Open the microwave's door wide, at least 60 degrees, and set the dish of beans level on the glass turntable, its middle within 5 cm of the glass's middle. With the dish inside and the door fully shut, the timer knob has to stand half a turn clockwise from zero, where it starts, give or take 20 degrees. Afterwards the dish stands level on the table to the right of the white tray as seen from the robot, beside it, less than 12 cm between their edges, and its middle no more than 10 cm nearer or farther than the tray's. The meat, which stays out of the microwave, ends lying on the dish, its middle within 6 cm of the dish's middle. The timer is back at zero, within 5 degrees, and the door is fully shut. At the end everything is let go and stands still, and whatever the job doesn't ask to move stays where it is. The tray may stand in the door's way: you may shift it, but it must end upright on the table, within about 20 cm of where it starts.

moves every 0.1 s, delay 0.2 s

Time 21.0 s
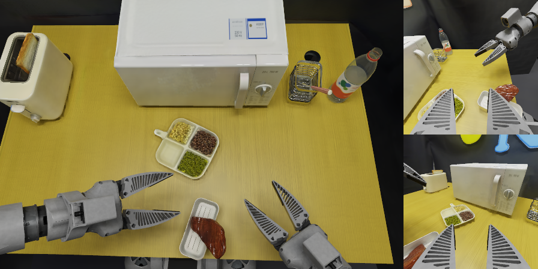C572 R529660265450541576584500555070e558636117 L479645263579556526524512404075e351590181 E500530

R492499507500492500500 L434509503493470495500e506525422
R486500512500484500490 L456506496495476493500e512527438
R485499518501481499490 L475496496498481492500
R485497518501482499486 L474491497501484493495
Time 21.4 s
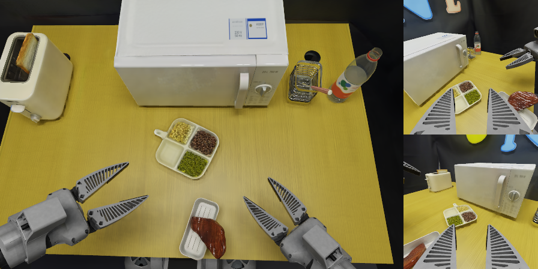C572 R527660267444541572579500562065e563637124 L457641269568550553559506419075e352602155 E500530

R487496518501483499491 L469491496503486494495
R492496514501488499500 L476496496502490495500
R494496513501490499490 L476496495502491495495
R490497511501489500490 L469493496503490496495
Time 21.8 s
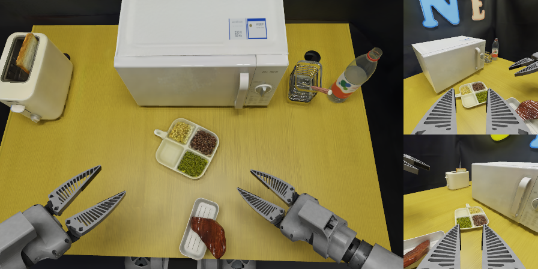C572 R521661272428542556562500579047e575638141 L445637268559544568575502434070e358610135 E500530

R491496514501488500500 L465494494504489496500
R491496515501488499490 L465495494504489496494
R492496517502489499490 L464495493504489496494
R492496517502490499500e515487538 L464494494504489497500e524489465
